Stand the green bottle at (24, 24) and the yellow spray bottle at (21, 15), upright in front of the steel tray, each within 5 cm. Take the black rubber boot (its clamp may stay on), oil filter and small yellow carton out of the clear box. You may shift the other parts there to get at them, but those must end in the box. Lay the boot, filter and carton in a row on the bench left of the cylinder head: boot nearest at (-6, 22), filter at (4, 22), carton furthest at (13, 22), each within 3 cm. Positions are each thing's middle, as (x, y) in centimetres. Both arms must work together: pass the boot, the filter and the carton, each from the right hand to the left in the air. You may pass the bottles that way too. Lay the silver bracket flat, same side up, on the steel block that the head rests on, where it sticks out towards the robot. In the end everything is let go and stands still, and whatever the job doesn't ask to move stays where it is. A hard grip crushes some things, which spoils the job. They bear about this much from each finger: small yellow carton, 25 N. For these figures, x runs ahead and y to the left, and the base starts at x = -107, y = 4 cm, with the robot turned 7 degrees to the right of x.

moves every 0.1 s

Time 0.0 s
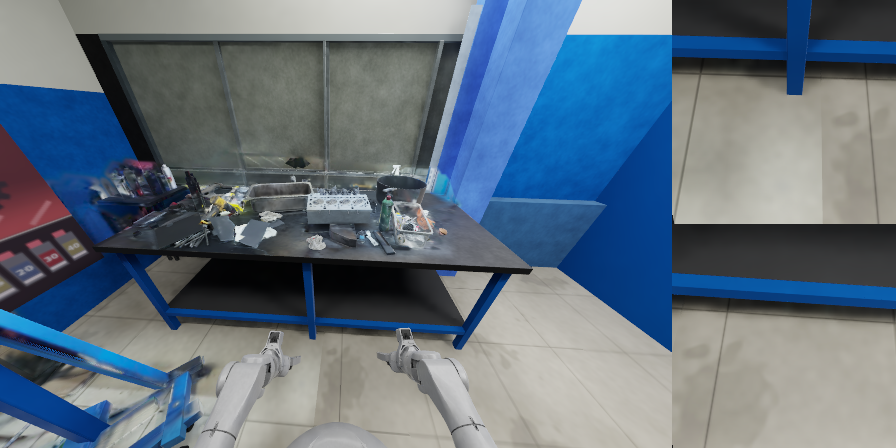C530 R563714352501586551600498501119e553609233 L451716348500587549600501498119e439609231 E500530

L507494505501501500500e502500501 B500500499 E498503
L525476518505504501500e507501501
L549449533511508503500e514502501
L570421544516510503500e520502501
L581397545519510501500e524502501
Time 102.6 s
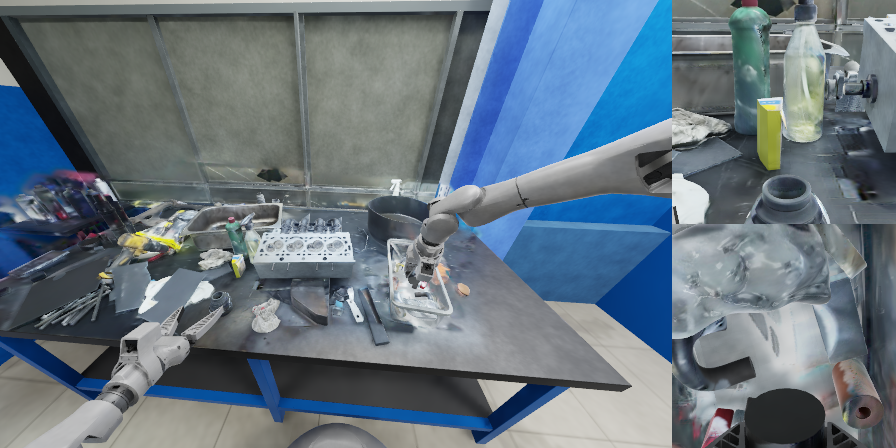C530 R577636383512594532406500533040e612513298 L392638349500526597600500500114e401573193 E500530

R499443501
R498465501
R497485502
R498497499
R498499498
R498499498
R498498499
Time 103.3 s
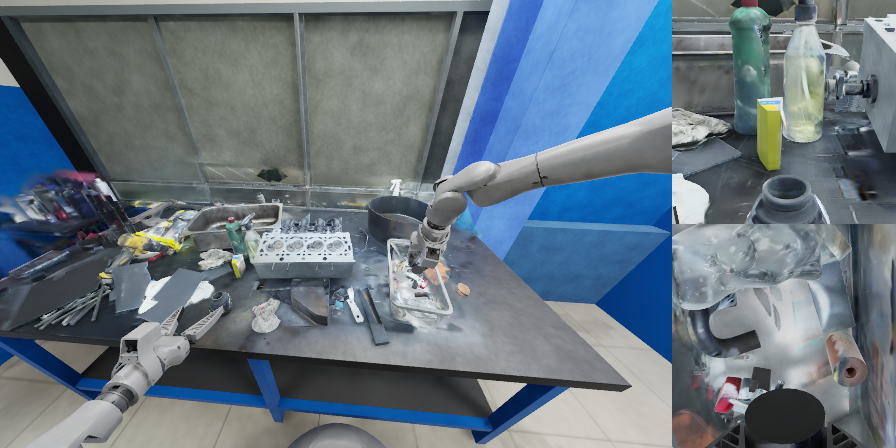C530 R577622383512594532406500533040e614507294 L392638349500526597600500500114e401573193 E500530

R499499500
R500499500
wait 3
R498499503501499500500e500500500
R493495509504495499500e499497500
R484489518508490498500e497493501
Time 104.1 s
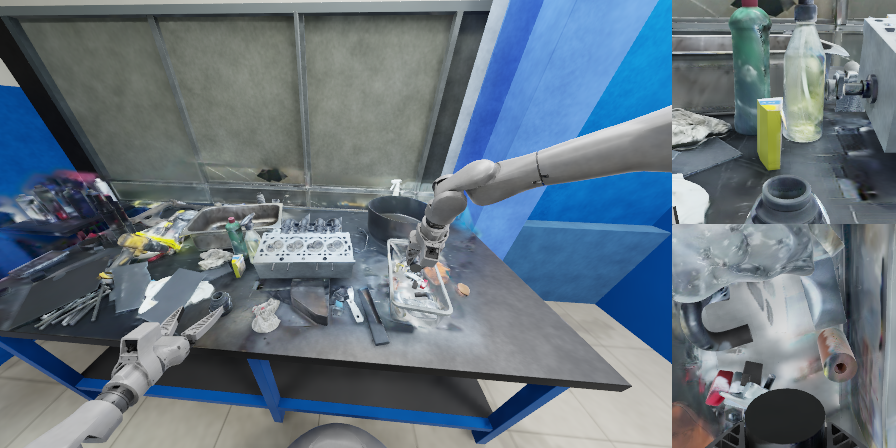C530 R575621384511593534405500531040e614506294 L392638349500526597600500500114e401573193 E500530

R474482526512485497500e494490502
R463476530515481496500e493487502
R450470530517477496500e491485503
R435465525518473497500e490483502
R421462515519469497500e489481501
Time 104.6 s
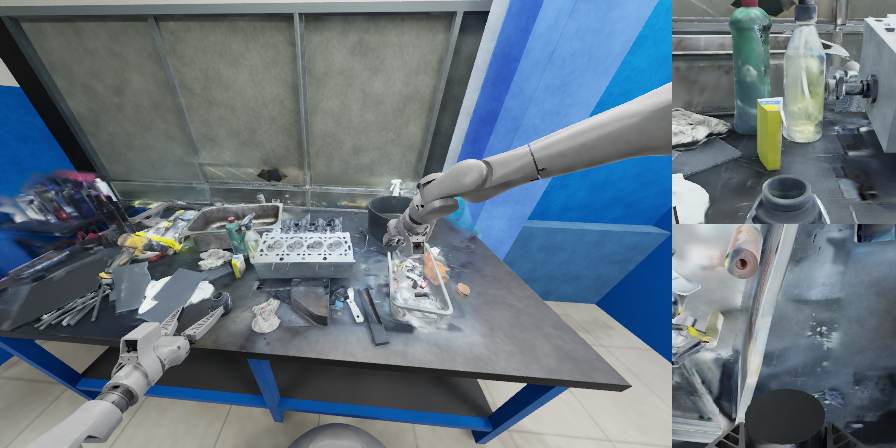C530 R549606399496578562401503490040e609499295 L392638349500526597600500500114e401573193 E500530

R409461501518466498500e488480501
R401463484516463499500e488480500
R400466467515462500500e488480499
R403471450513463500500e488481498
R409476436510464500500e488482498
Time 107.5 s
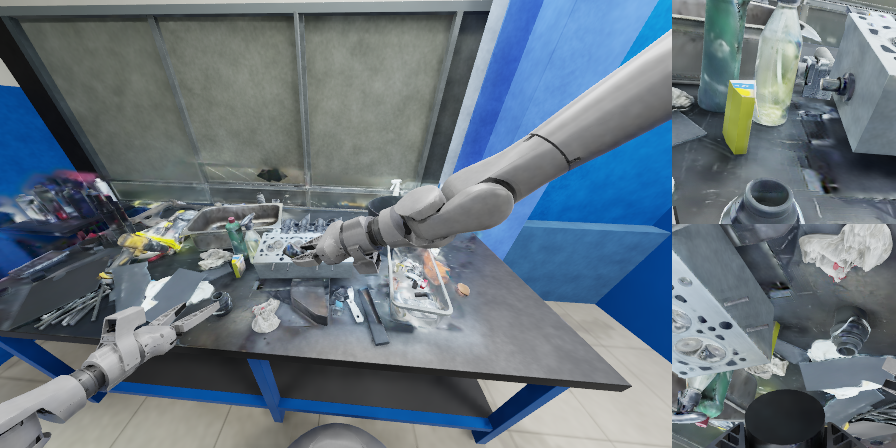C530 R473584352428556541464521409040e599483294 L393633351521537591597479486114e389560199 E500530

L537473503492515484500e476467521
L547465502492517483500e478466523
L557457500493519482500e480467526
L564449497493519482500e483468527
L568444493494520481500e486470527
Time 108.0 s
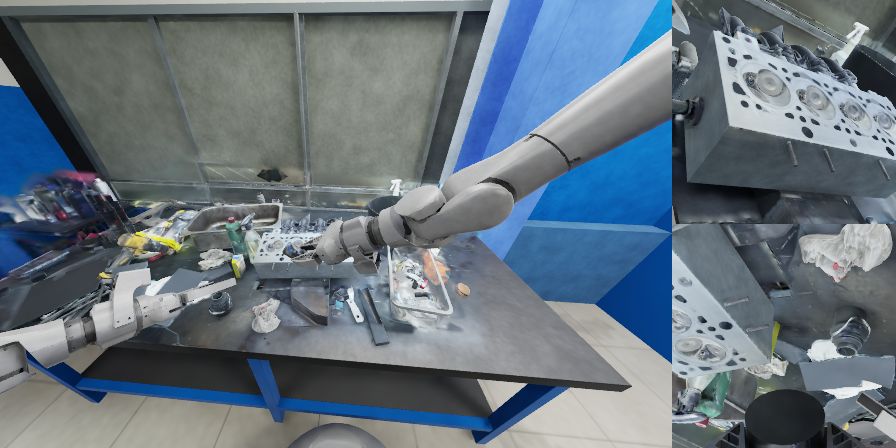C530 R473584352428556541464521409040e599483294 L419608352558532575577447464114e379544210 E500530

L571441488495520481500e489473528
L564441485495519483500e491476526
L559446482495517484500e494480523
L549453483496515486500e496485520
L535465486497511490500e497489516
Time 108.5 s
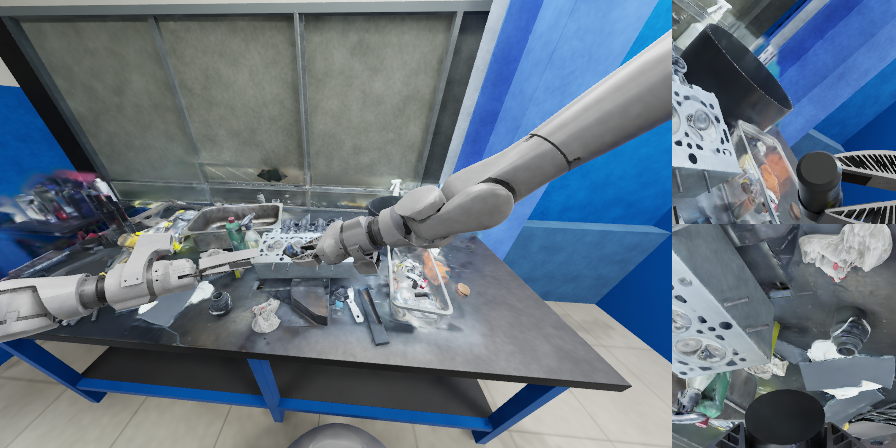C530 R473584352428556541464521409040e599483294 L448579345584516552545426450114e376534221 E500530

L520479492498507495500e499493509
L508494495499503498500e499497504
L502498499
hold
hold
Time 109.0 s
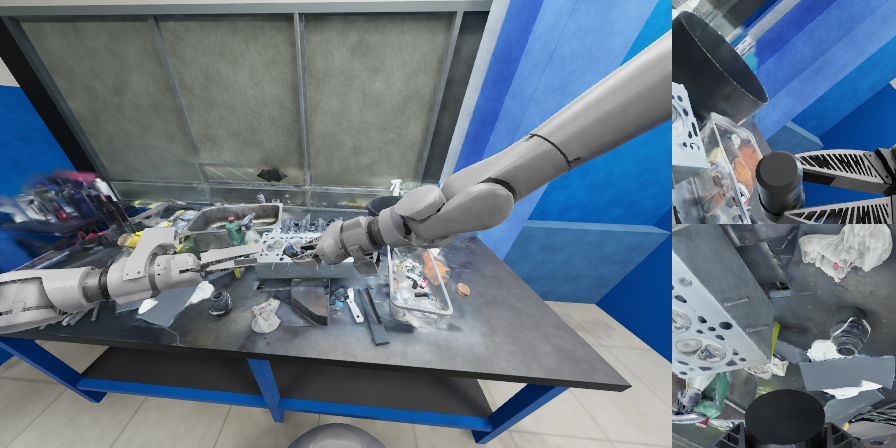C530 R473584352428556541464521409040e599483294 L451576343586514549541424449114e375532223 E500530

hold
R495497497 L500499500500500500494
R491495494 L500499500500500500494
R490494494 L500500500500500500488
R491494495 L500500500500500500488
R490493495 L500500500500500500488
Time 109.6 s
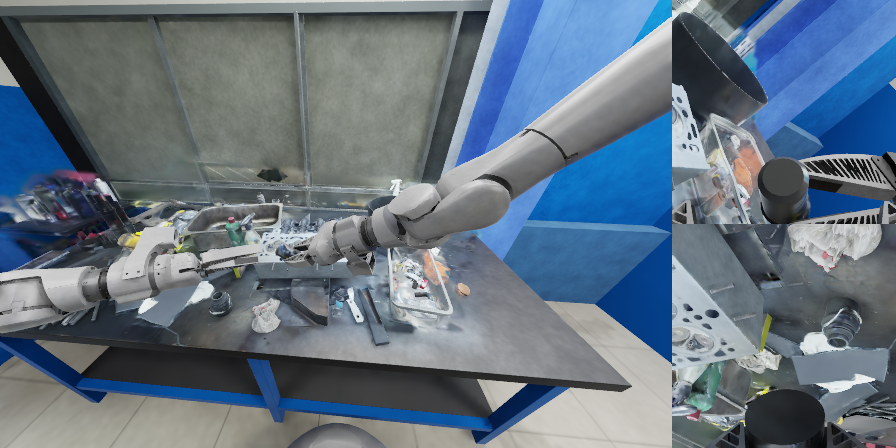C530 R469582349428556541465521409040e597482295 L451576343586514549541424449094e375532223 E500530

R492495495 L500500500500500500488
R492497495 L500500500500500500488
R491496495 L500500500500500500488
R493498496 L500500500500500500488
R493499496 L500500500500500500488
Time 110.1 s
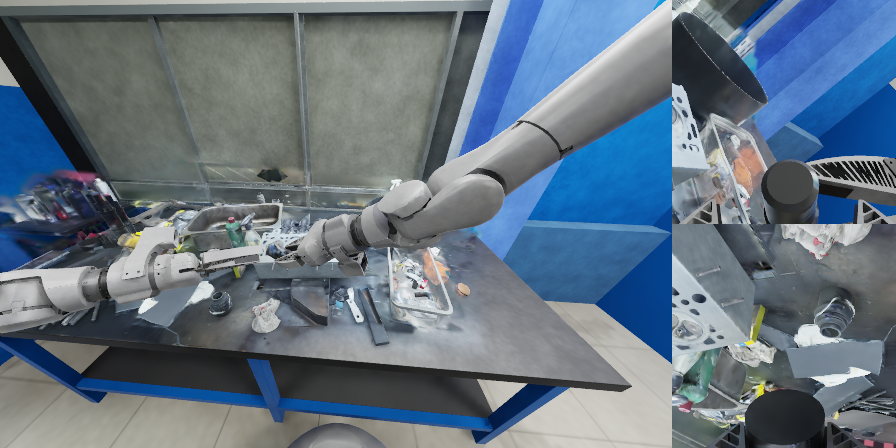C530 R464580346428556541465521409040e594481296 L451576343586514549541424449071e375532223 E500530

R491498495 L500500500500500500494
R489499493
R489501492 Le500506499
R490501492 Le500506498
R489500493
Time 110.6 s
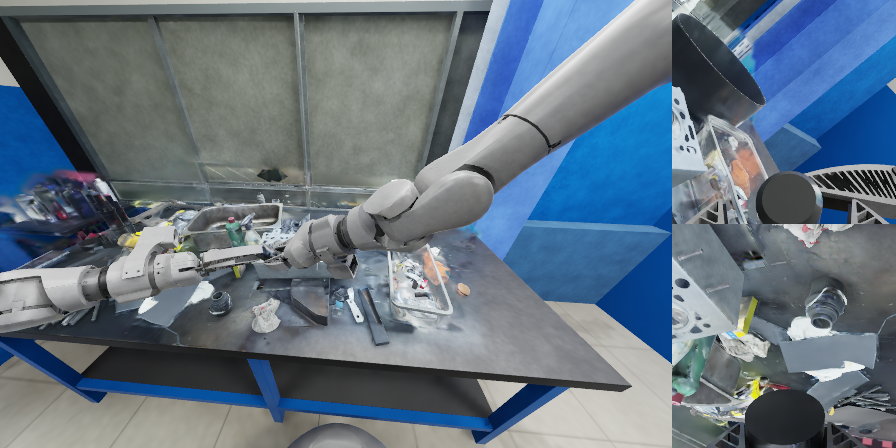C530 R458578343428556541465521409040e588479298 L451575343586513549540424449064e375533223 E500530

R489500493 L500502499500500500495
R490500494 L500502499500500500495
R494500497 L500501499500500500488
L501500500500500500488
L501500500500500500488
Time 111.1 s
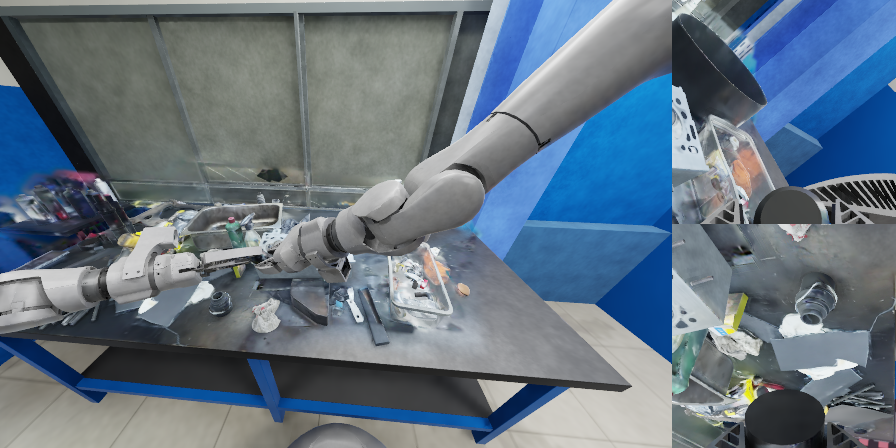C530 R454579340428556541465521409040e585479299 L451576343586513549541424449045e375534223 E500530

L500500500500500500488
L500500500500500500488
L499501500499500500488
L499501500499500500494
L499501500500500500494
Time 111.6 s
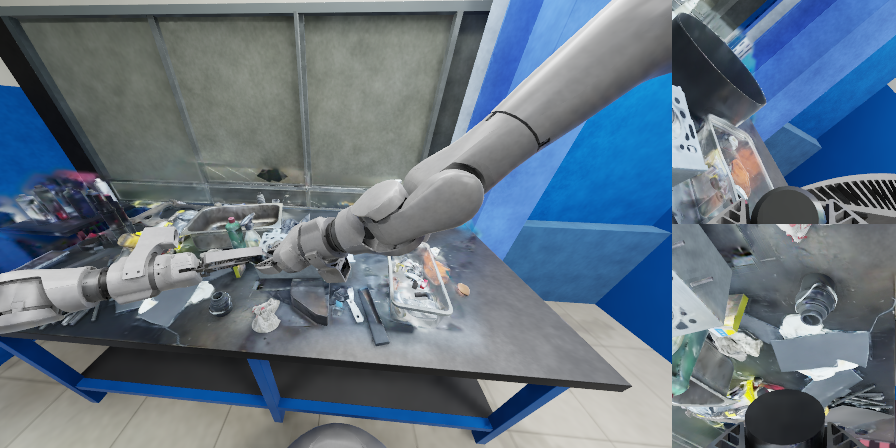C530 R454579340428557541465521409040e585479299 L452576343586513549540424449040e375534223 E500530

R501499501500500500531 L500501500500500500494
R501499501500500500531 L500501500500500500504
R501500500500500500518
hold
hold
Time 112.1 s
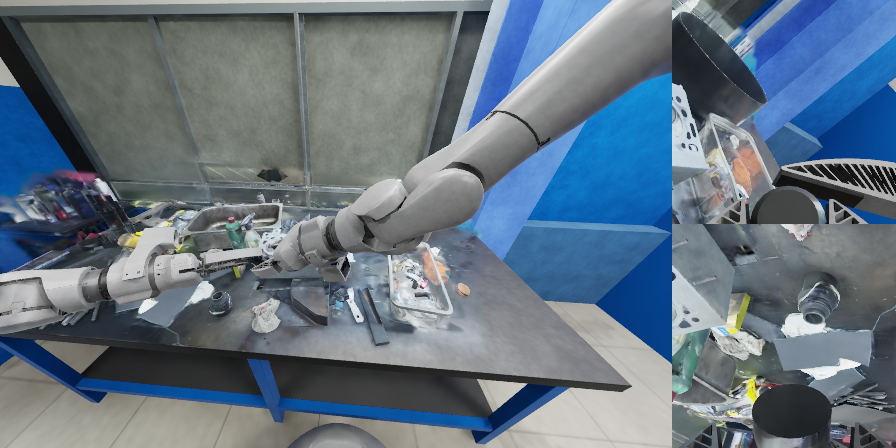C530 R454578341428556541464521409069e585478299 L451576343586513549540424449040e375534223 E500530

hold
R504496497
R507491495
R509490494
R509489495
R509489495
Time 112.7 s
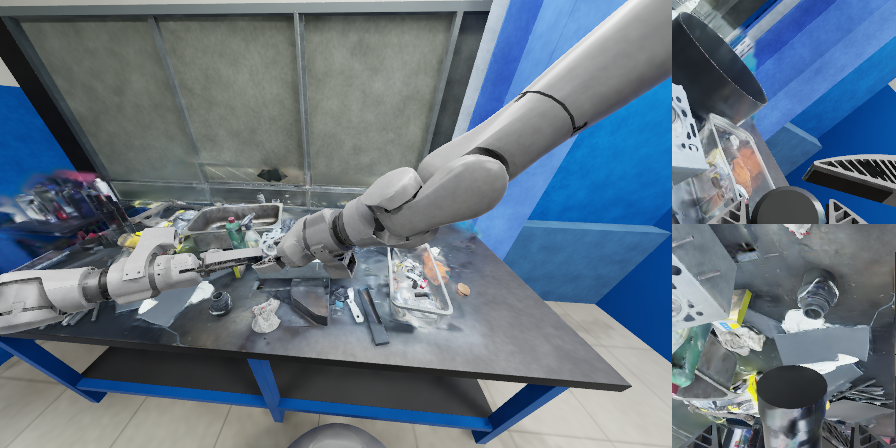C530 R457573339428556541464521409069e589476294 L451576343586513549540424449040e375534223 E500530

R510489495
R508493496
R509477495 L497489499e501504495
R512461493 L495478497e501502492
R513449493501500500494 L493471497
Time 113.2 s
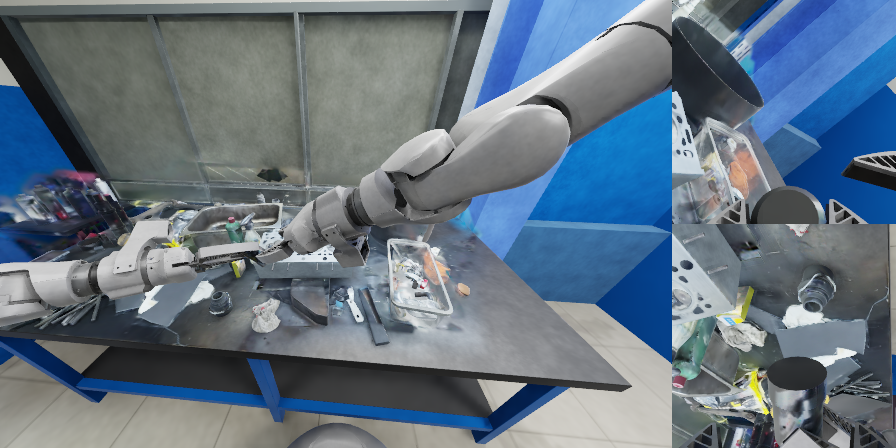C530 R463562336429557541464520409068e596471285 L450570342586513549540424449040e376534221 E500530

R513447493502500500494 L494473496
R507467496502500501488 L497485497
R501486499501500501488 L499496498
R500498499500500500488
R500500499500500500490
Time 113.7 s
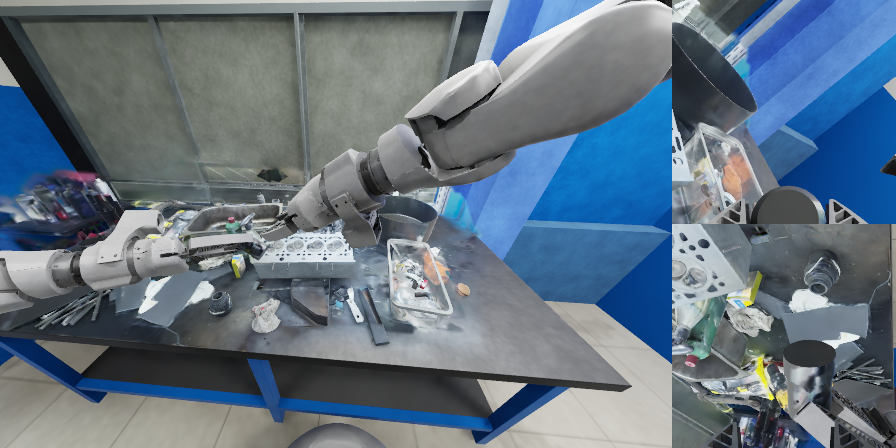C530 R465551335428556542464521409048e601468275 L449565341586513549540424449040e376533220 E500530

R500500499500499500494
hold
hold
hold
hold
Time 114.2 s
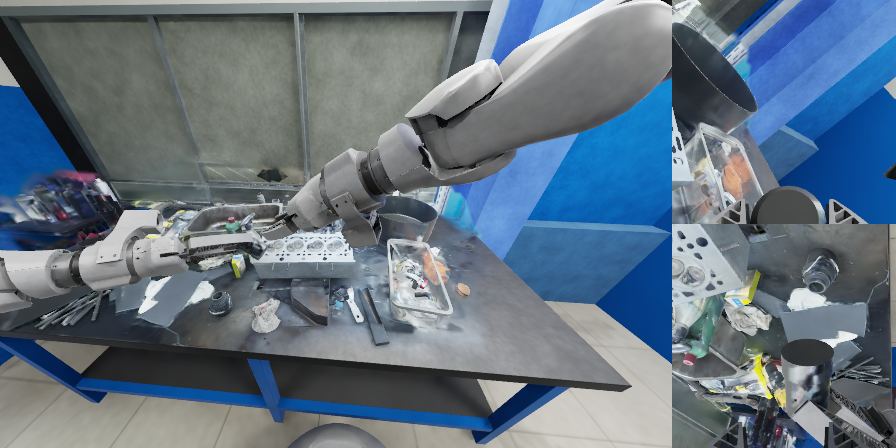C530 R465551334428556541464521409041e601468275 L449565341586513549540424449040e376534220 E500530

L498504503500499501500e500501501
L492516509500497504500e500506502
L482534517499495507500e500512504
L471549527499492511500e500518507
L462559535499489514500e500523509
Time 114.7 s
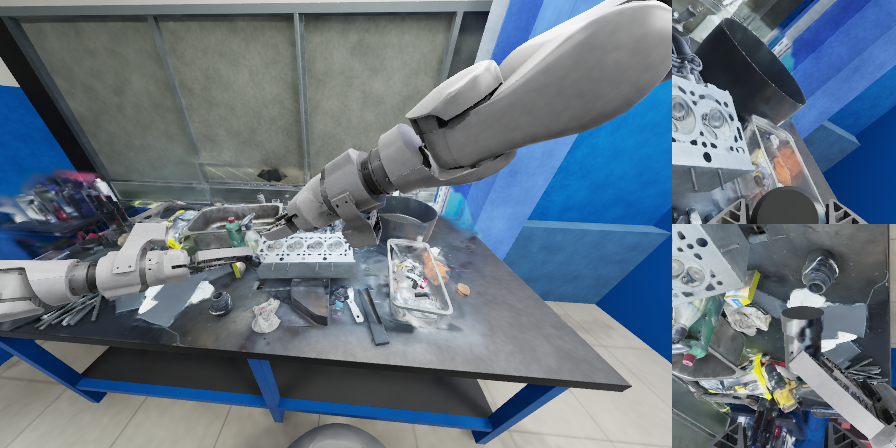C530 R465551334428556541465521409041e601469275 L441583349580525555553428455040e376539222 E500530

L457566539499488516500e501527511
L452571542499488518500e502529516
L449572544500488519500e502530520
L449570546500489520500e503530524
L450567546500490521500e504529528
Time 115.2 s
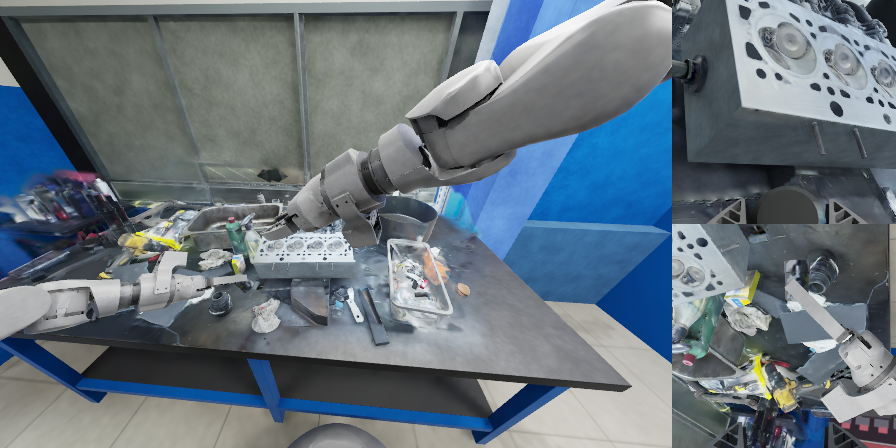C530 R465551334428556541465521409041e601469275 L420621365558550565579447470040e377552230 E500530

L452557547501491522500e505526530
L454548546501492522500e506522532
L458538545502494522500e506519533
L463527542502496520500e506514532
L468516539503497518500e506510529
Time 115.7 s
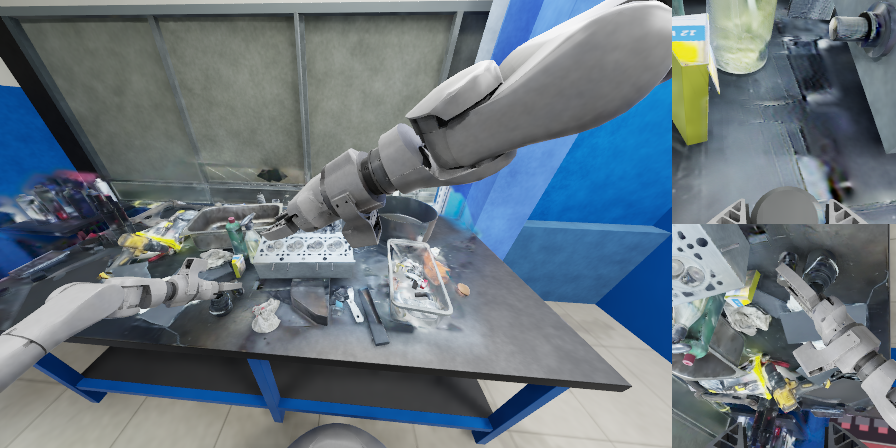C530 R465551335428556541465521409041e601469275 L398651386524568569597485481040e380564246 E500530

L473508534503497516500e505507524
L480503526503498512500e504505518
L487499517502499507500e502502511
L493499508e501501505
L496500503
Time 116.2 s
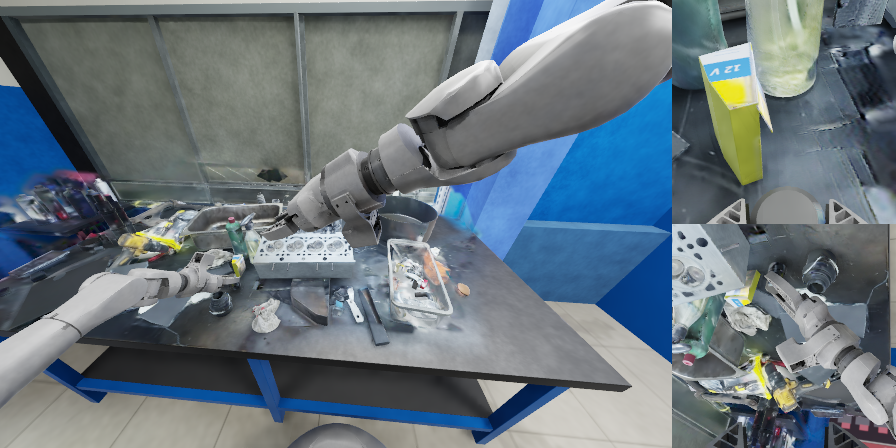C530 R465551335428556541465521409041e601469275 L392652395513568572598499482040e382565253 E500530

L497502500
L497502499
L497502499
L497502499
L498501500
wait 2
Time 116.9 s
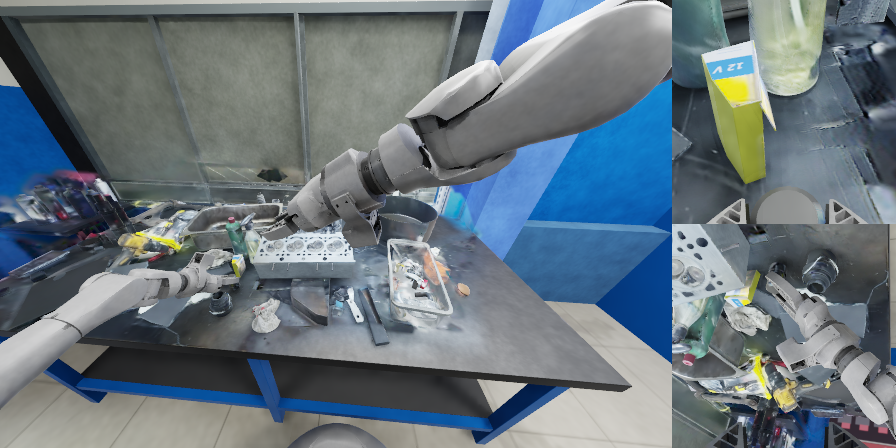C530 R465551335428556541465521409041e601469275 L391652395513568572598500483040e382566253 E500530

L499501500
L499502500
L500503500
L501503500
L501502501
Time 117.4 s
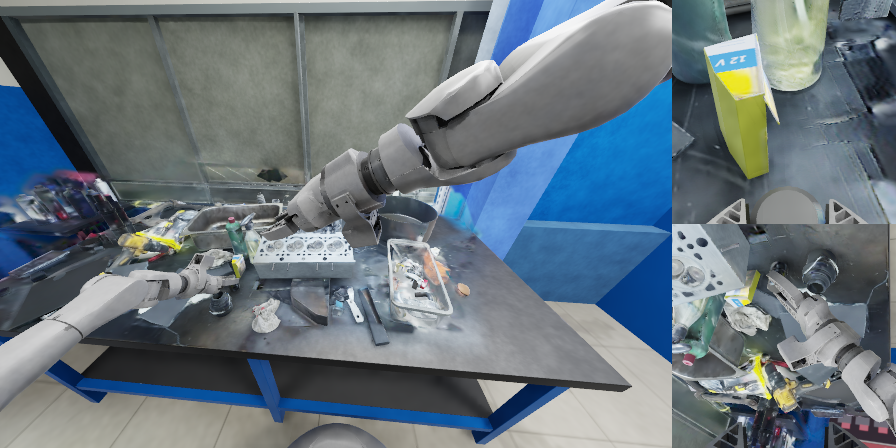C530 R465551335428556541465521409041e601469275 L391654394512569572599500483040e382566253 E500530

L501502501
L501501501
L502501500
L502502500
L502502500
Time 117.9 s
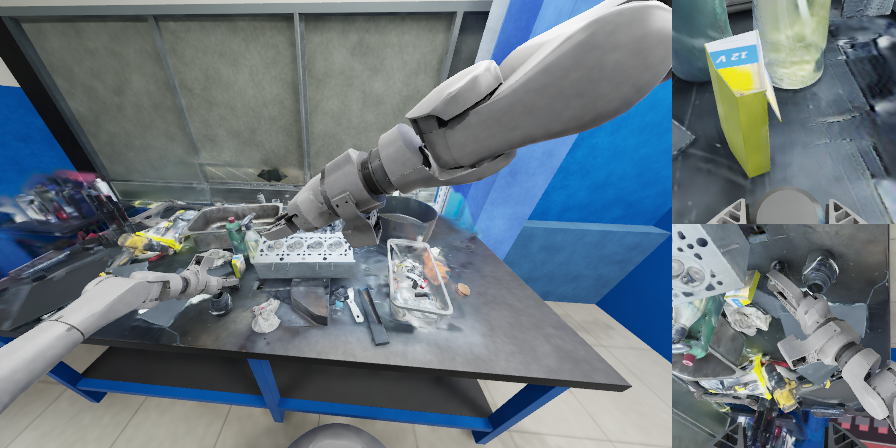C530 R465551335428556541465521409041e601469275 L390655395512568572599500483040e382566253 E500530

L502503500
L502502500
L502503500
L502504500
L500500500
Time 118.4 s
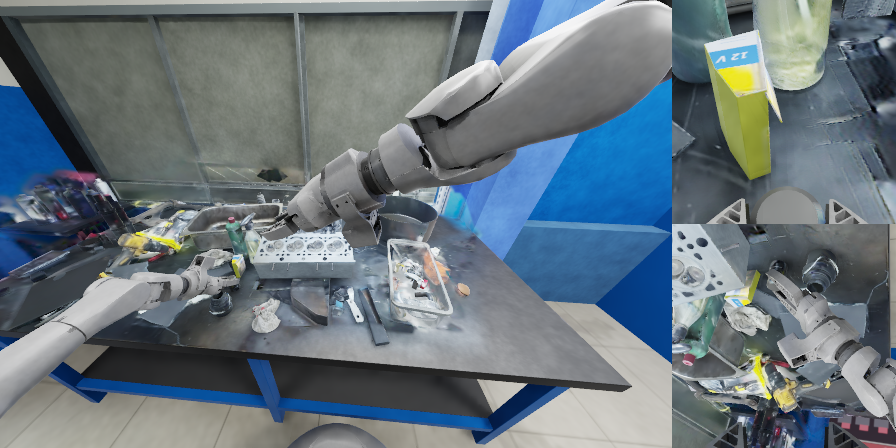C530 R465551335428556541465521409041e601469275 L390655395512568573599501483040e382567254 E500530

L500500500
hold
hold
L501501499500500500531
L501501499500500500531
